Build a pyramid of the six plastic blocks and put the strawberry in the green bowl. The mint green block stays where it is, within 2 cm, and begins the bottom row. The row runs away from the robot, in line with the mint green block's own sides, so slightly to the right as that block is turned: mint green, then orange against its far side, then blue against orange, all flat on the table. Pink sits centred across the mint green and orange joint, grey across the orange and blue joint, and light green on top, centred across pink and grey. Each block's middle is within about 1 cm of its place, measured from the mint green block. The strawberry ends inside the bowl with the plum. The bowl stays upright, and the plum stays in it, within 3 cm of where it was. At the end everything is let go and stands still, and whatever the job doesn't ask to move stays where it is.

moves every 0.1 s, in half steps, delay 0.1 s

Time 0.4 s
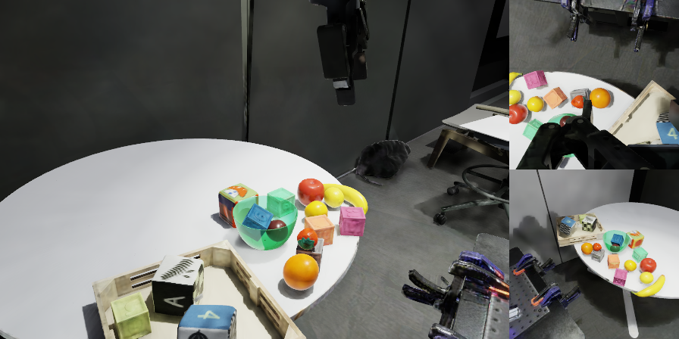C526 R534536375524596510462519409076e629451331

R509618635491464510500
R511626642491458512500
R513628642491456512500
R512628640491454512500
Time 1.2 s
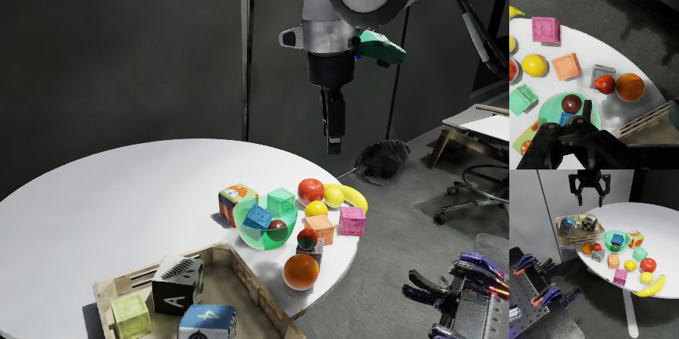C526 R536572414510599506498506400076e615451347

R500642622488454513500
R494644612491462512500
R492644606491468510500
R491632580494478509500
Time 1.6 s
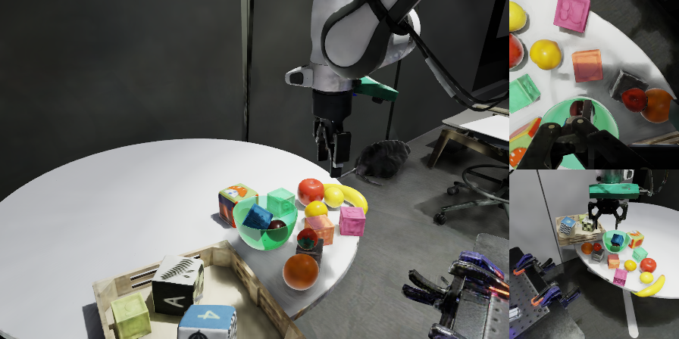C526 R539593430503600502519501402076e603457361

R491620558496488505500
R489588532499494504500
R488562515
R487530509500498506500
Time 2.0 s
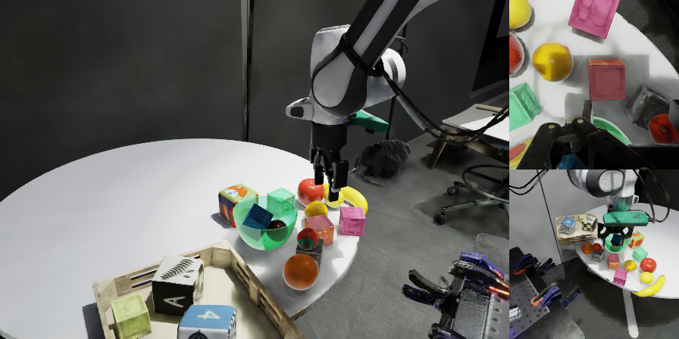C526 R540611437503600500525499403076e593464372

R488510507500498506500
R489498509500498506500
R489496509
R492496508
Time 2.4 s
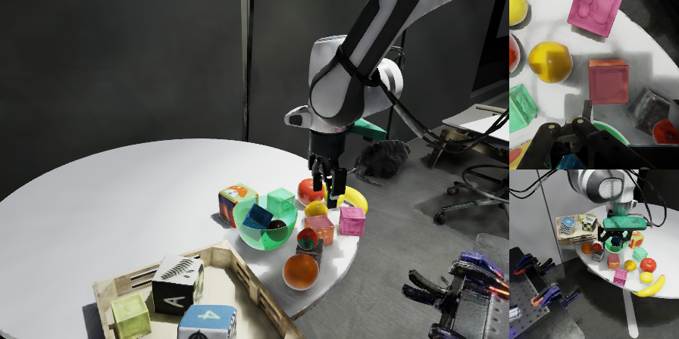C526 R540614437502600500526499403076e591466374

R492496508
R494498507
R497498503
hold
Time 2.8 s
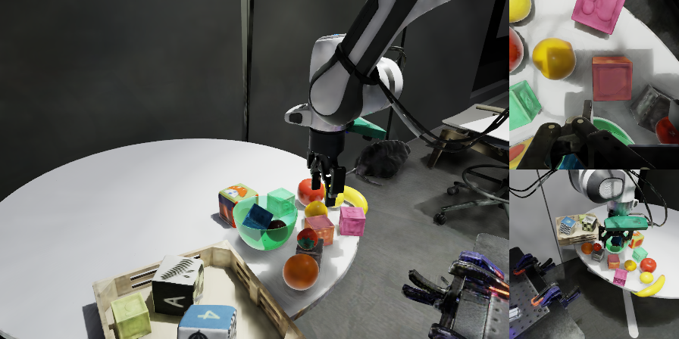C526 R539613438500600500526500404076e592466374

hold
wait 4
R494516507
R490530514
R487568517
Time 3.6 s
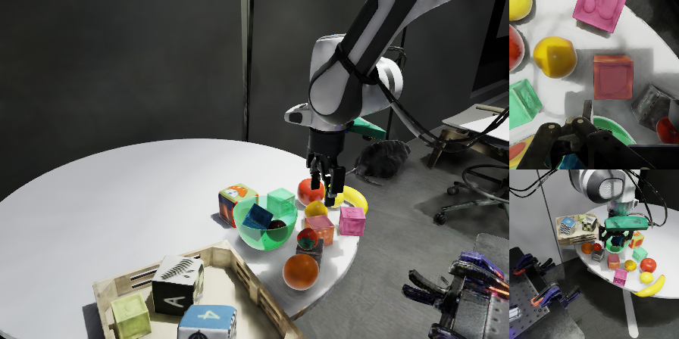C526 R538614438500600500527500404076e591468375

R484602521500498500500
R490614514
R494612509
R496586505
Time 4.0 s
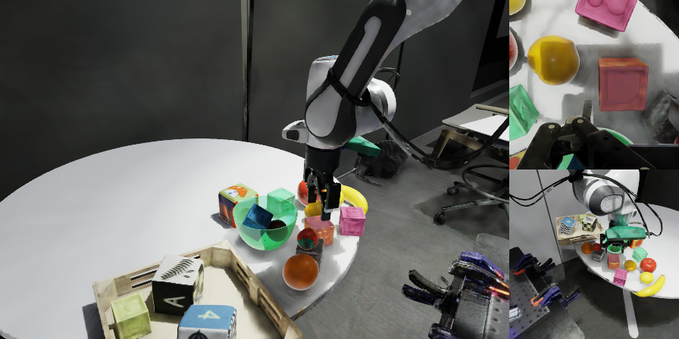C526 R537625439500600500527500404076e587473380

R497560503
R497532503
R495512505
R495502505
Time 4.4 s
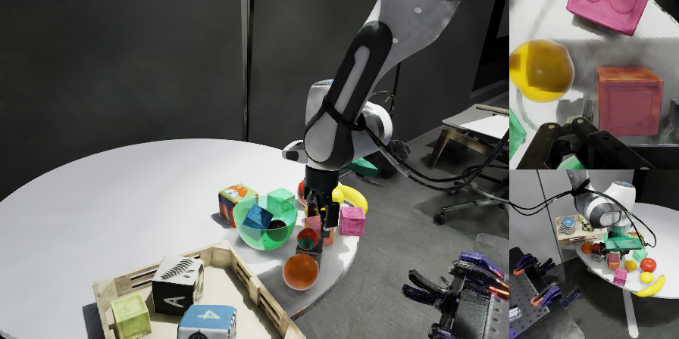C526 R538635439500600500527500404076e583479385

R495498503
hold
hold
hold
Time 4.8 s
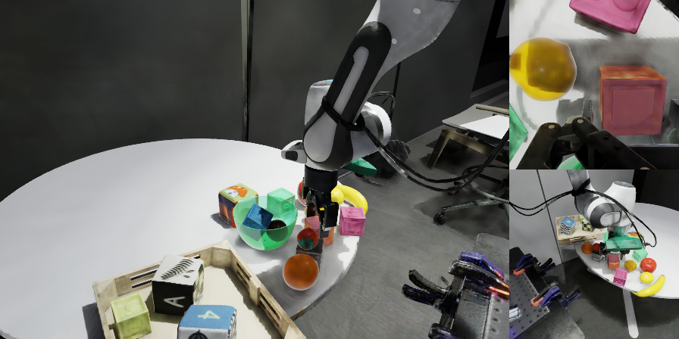C526 R537635440500600500527500404076e583480385

hold
R502502501499498498460
R502502501499500498460
R502502501499500498460
R502502499499500498460
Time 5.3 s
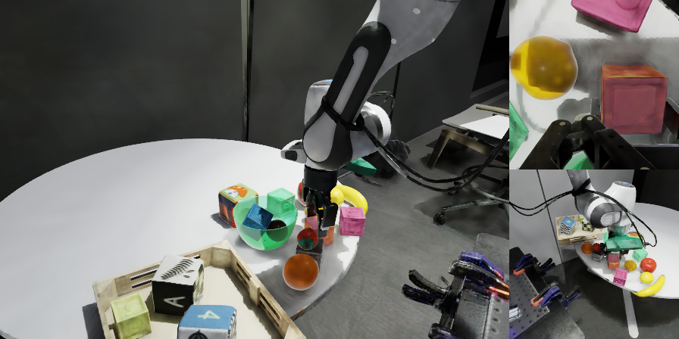C526 R537635440500600500528500404054e582480385

R502502499499500498460
R502502499499500498460
R502502499500500500460
R502502499500500500460
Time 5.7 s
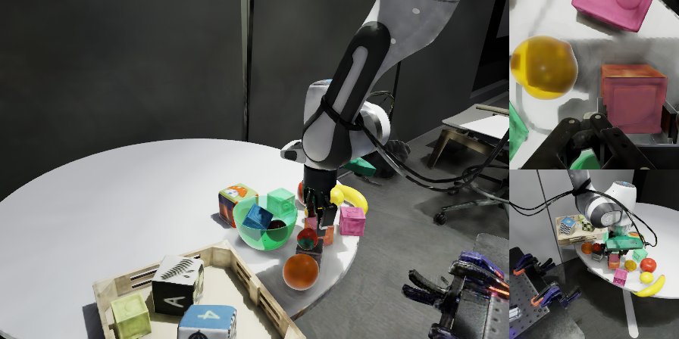C526 R537635440500600500528500404052e582480385

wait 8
R507488496
R513474491
R520432489
R524392488
R515348500500518500490
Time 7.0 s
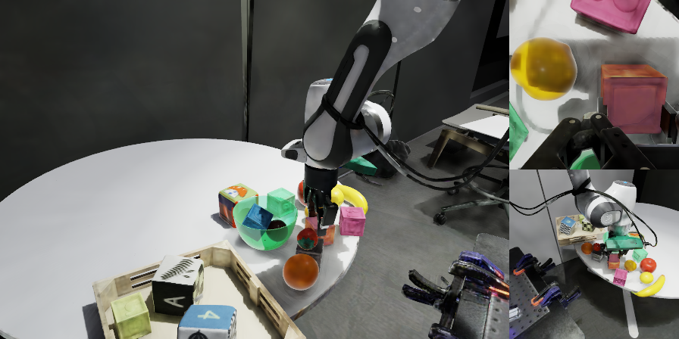C526 R538633440500600500527500404051e584478384

R501316511500534500490
R472330550500560500490
R444358582501578498490
R414408618501590498490
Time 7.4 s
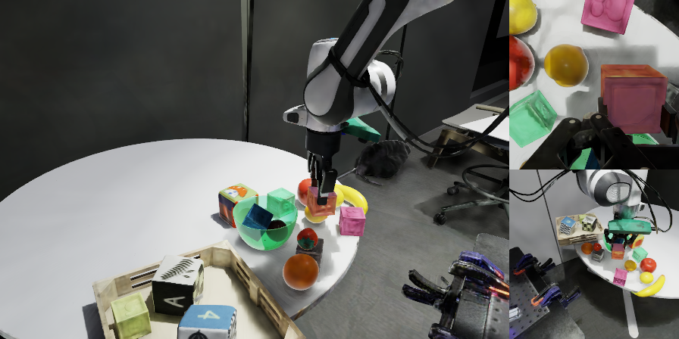C526 R537613445500600499510500401051e590470378

R393452641501596498490
R381486654501600498490
R376508665501602498490
R377530663501598498490
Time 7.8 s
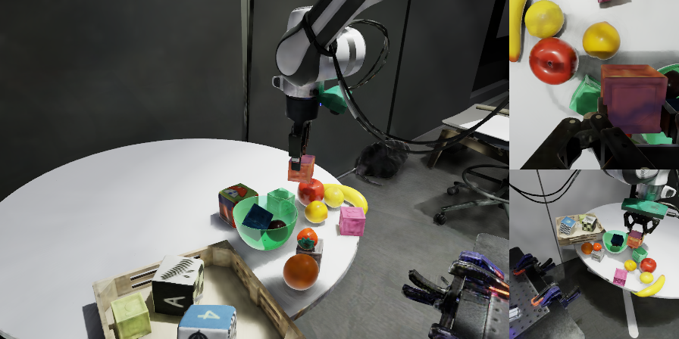C526 R525603463499600500464499407051e586475382

R377542661501596498490
R399562628501572498490
R417572598502550499490
R442560561502528499490
